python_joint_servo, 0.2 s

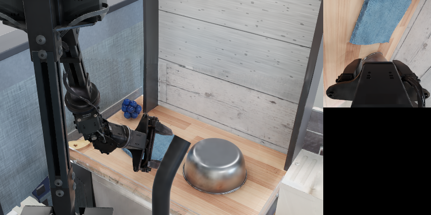R joints 35 7 60 -108 43 34, 266 59 53, 76 -29 -58, 65 30 70, 50. Camera -194 -283 522, 67 50 -55, 60 -80 0
arm.servo_j([0.608, 0.115, 1.048, -1.876, 0.748, 0.597])
arm.gripper.move(0.050)

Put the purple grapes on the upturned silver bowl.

arm.servo_j([0.644, -0.002, 0.898, -1.413, 0.611, 0.064])
